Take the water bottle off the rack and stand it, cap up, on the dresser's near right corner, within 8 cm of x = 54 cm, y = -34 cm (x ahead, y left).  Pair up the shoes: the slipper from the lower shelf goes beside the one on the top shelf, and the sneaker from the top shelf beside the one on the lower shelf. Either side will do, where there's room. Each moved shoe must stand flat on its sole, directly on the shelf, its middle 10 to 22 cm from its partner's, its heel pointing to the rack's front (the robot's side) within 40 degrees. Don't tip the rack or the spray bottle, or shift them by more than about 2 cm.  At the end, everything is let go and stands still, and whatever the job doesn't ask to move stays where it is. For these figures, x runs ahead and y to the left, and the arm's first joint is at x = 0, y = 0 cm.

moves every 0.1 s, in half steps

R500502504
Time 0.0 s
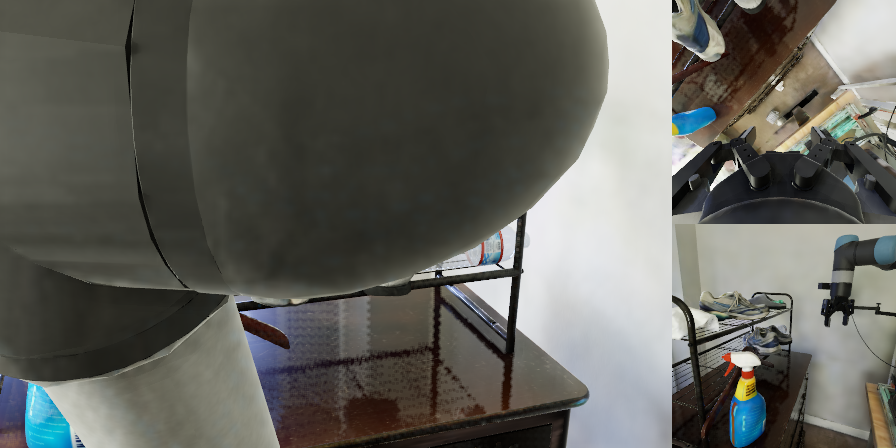C519 R505571431500600499588499453085

R503504516504498500500
R506510532508496501500
R508516555514494501500
R513524577518492501500
R517532597524490502500
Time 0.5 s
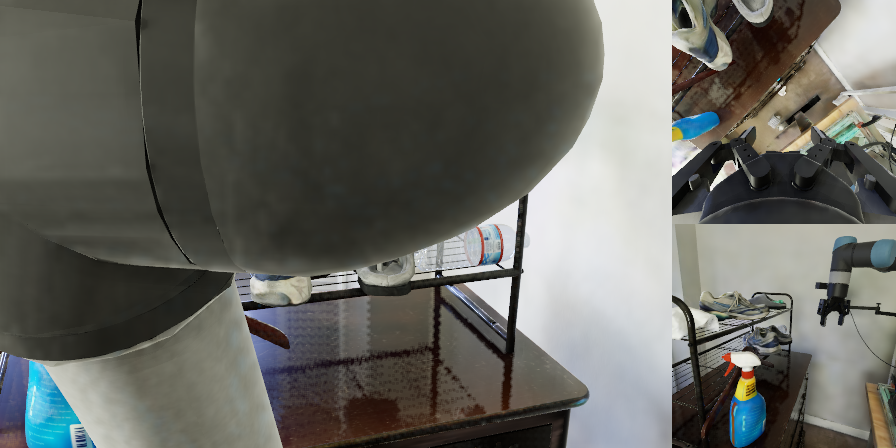C519 R506572437500600505589502455085

R520538616528486502500
R525542630532484502500
R529546638536482500500
R534546645540480499500
R536548647542478497500
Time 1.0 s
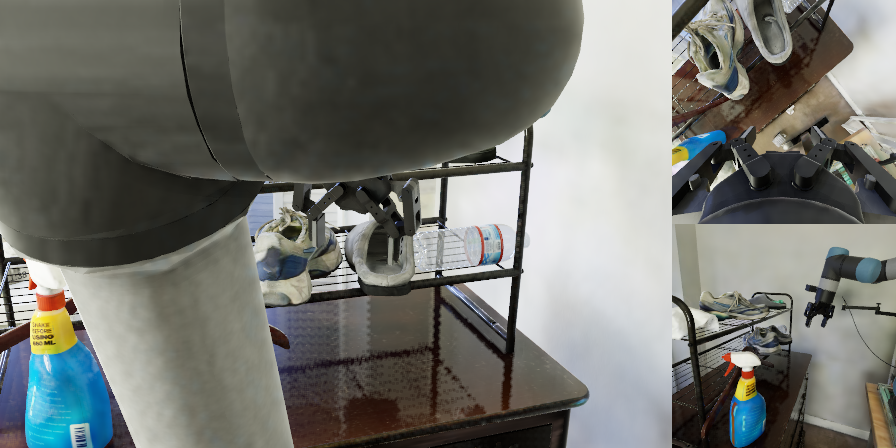C519 R509577457499597522593510463085

R540546647544478495500
R540544643547476493500
R543542635547476489500
R543538625547476487500
R542534615547476485500
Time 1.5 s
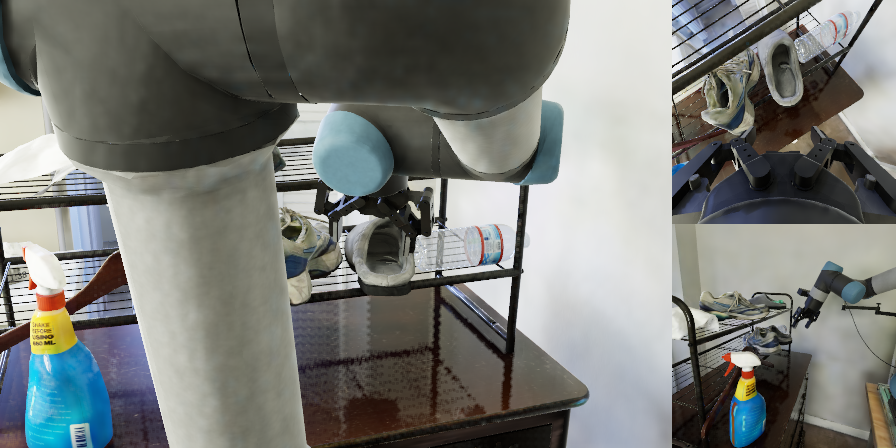C519 R515582479499589546597513478085

R541530603545478483500
R538526589543478483500
R535524577541480483500
R532520564537480483500
R526518552535482482500
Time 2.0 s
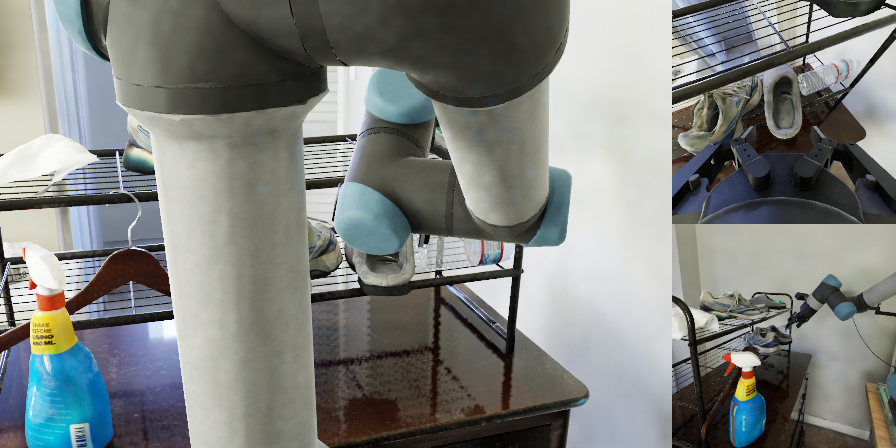C519 R521585493500576565599508491085

R523514540531484484500
R520512529525488486500
R515510521519490487500
R511510513513494491500
R508510507508496495500
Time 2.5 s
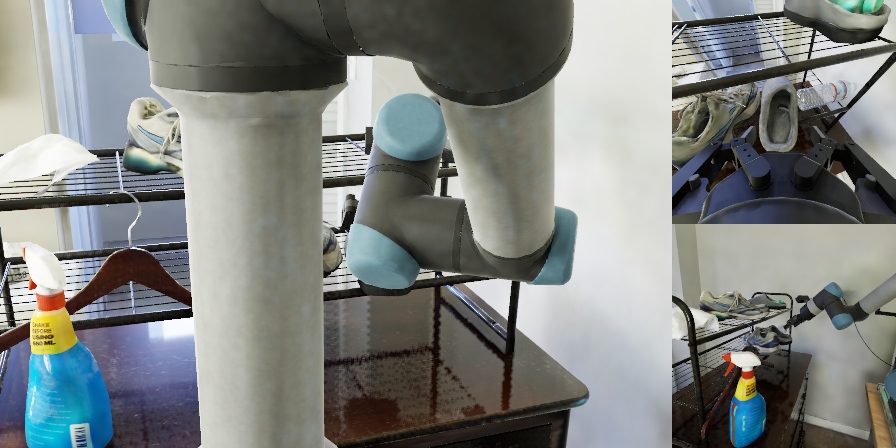C519 R524585498501567575600501498085

R504510502
R502510498
R502510498
R500508496
R500508496
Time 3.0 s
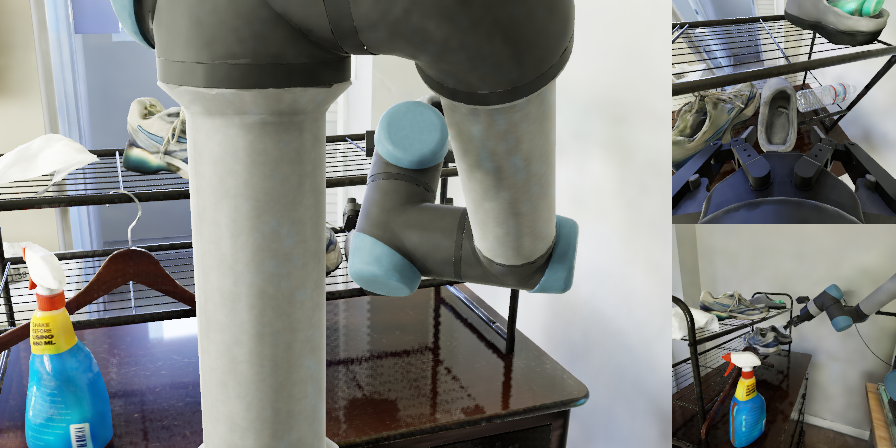C519 R524586498501565576600500499085

R500506498
R500504498
hold
hold
hold
hold
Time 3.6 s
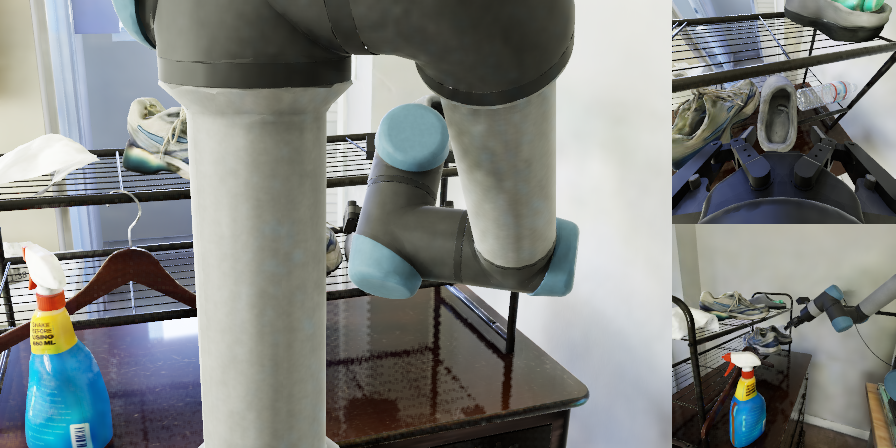C519 R524587498501566575600500499085

R505504510500500500460
R511510519500500500460
R514516527500498500460
R518518533
R521520538500498500462
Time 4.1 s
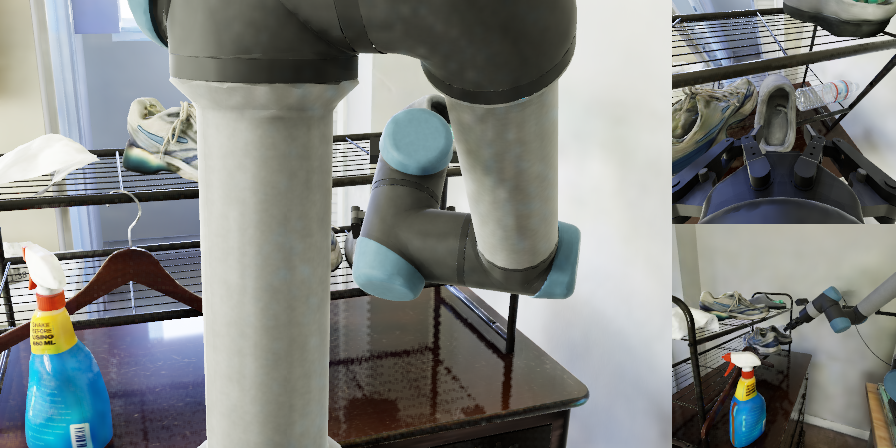C519 R525589500500566575600500499058

R521520540500498500476
R521520540502500500489
R519520541502500500495
R517522541
R515522543
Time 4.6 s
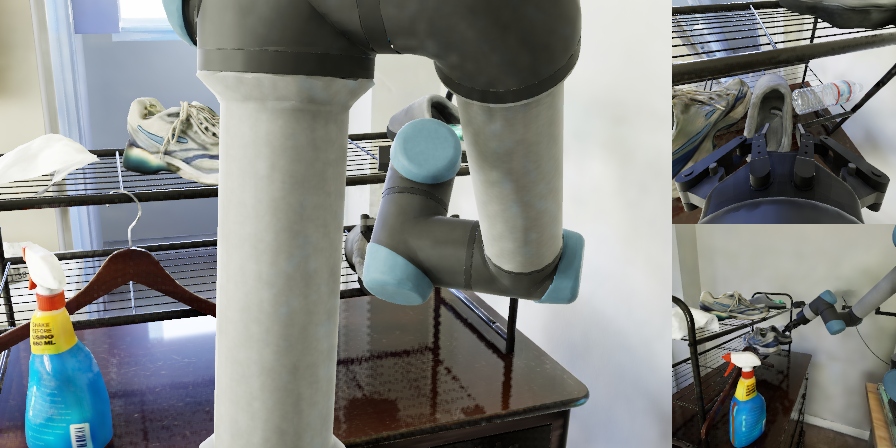C519 R528593505500566575600501500040

R513524541
R509524543
R505526542
R503526542
R499524538
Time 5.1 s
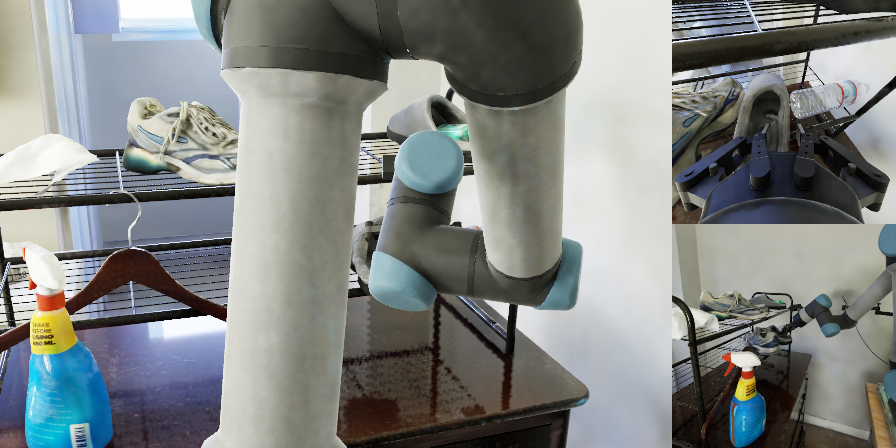C519 R530597510500566575600501500040

R500518532
R498514526
R499508518
R497504514
R497500510500500498460
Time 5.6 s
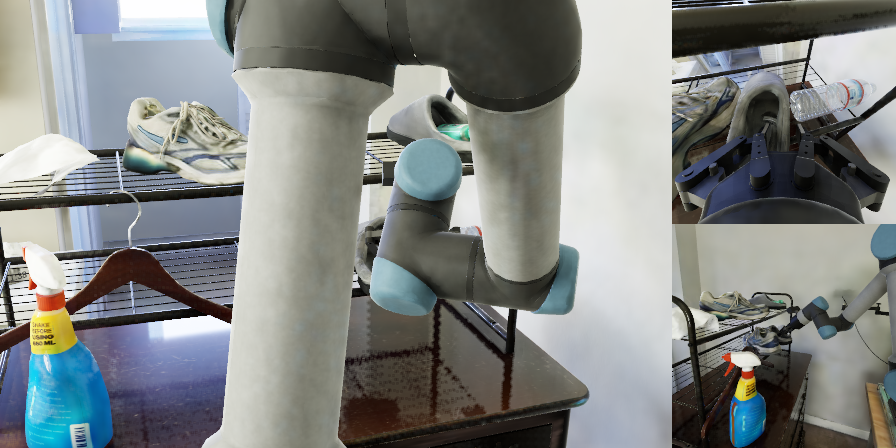C519 R530600514500566575600501500040

R498498506500500498460
R498496506500500498460
R498496504
R498496504502498500467
R498498502502498500479
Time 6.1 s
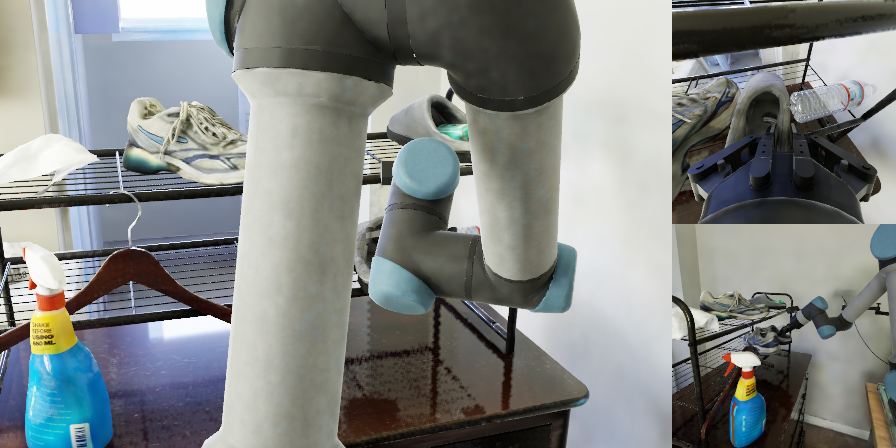C519 R530600515500566575600500500020

R498498502502498500480
R500498500500500500480
hold
hold
hold
hold
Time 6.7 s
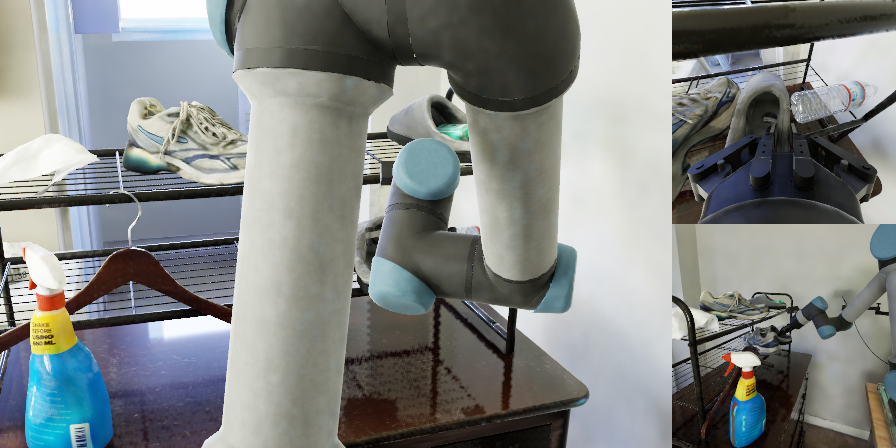C519 R530600515500566575600500500020

R500486496
R501476490
R501470482
R502468472
R504472464
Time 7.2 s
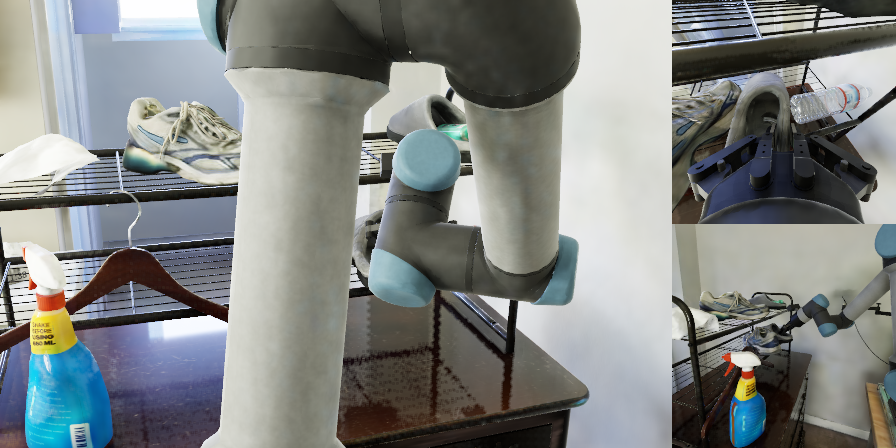C519 R529597514500566575600500500020

R505474460
R505476456
R505478458
R502484466
R502490476
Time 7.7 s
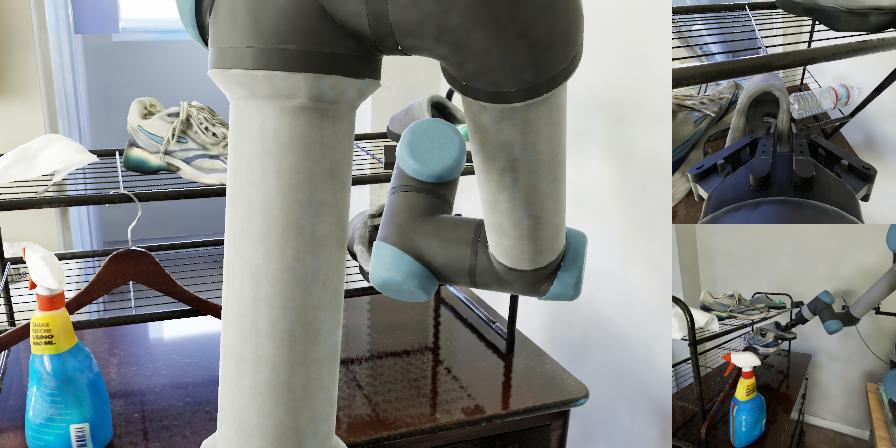C519 R530593508500566575600500500020

R501496486
R501500492
R500502494
R500504496
R500504498
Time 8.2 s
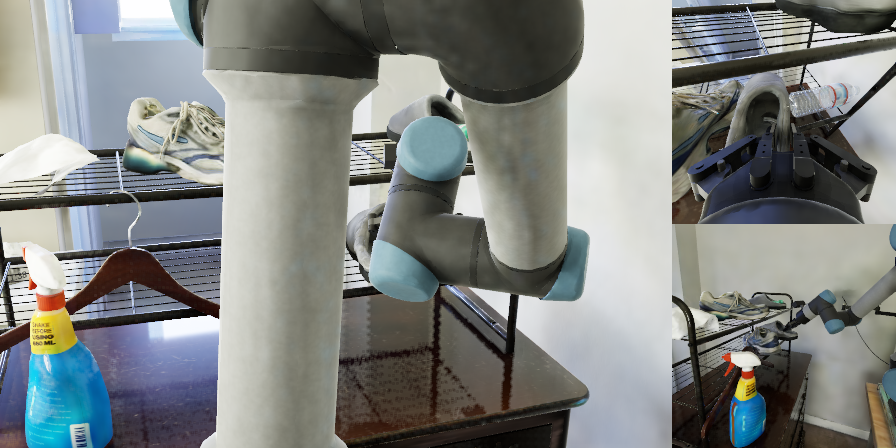C519 R530592506500566575600500500020

R500502498
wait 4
R504496494500498500490
R510488473498494500490
R518476439496488500490
R521466399492482501490
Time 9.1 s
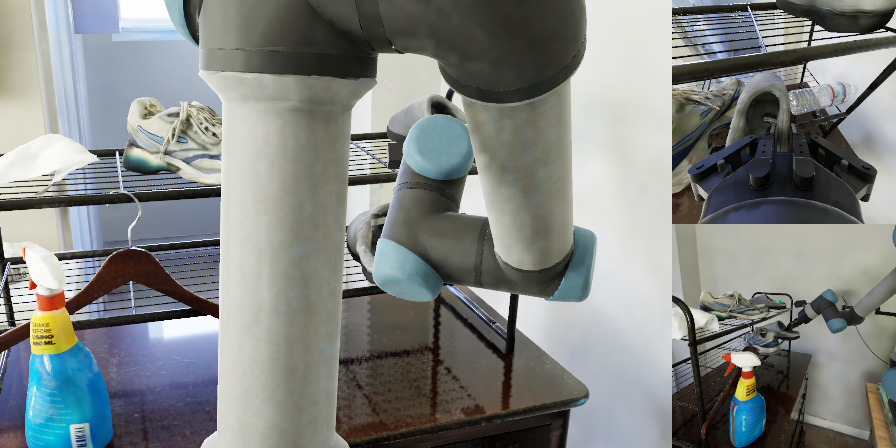C519 R531591503498567575600500502020

R520460361492476503490
R509458334492472505490
R494460319497470508490
R478468318501470510490
R466476331507472511490
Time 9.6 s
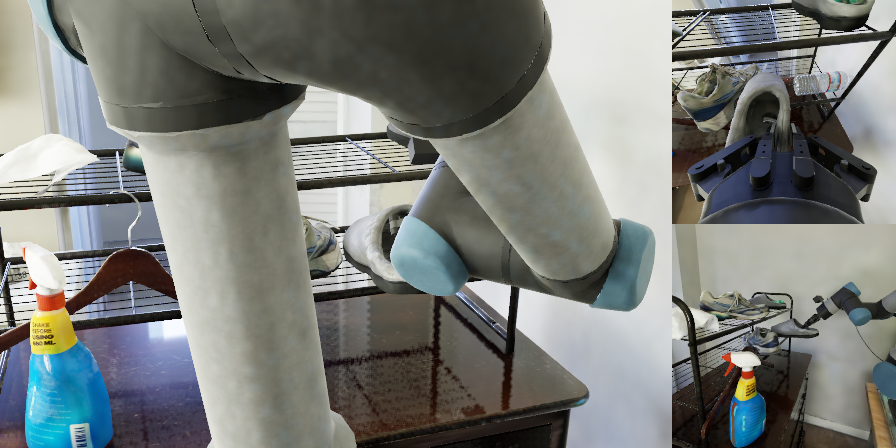C519 R533585479486569571599503516020

R458486355511476511490
R458494383513482511490
R466500417511488509490
R476502448508492507490
R484502471506496504490
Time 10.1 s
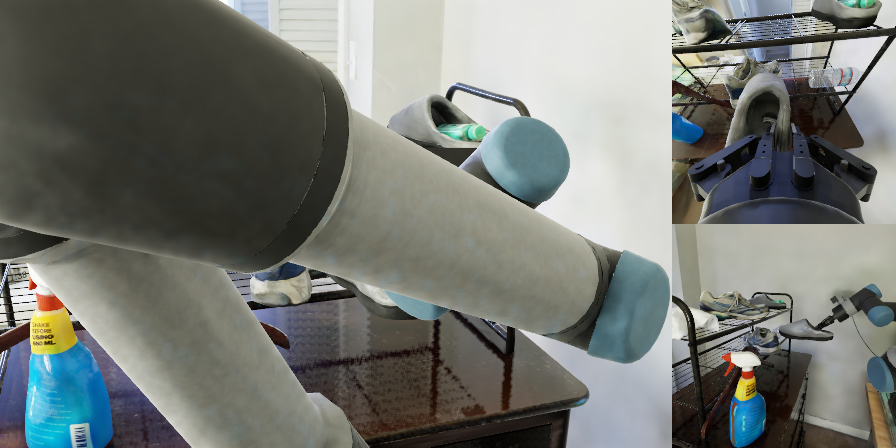C519 R527583463477564573596506526020

R491502485
R494502494
R498502498
hold
R524472508502502496490
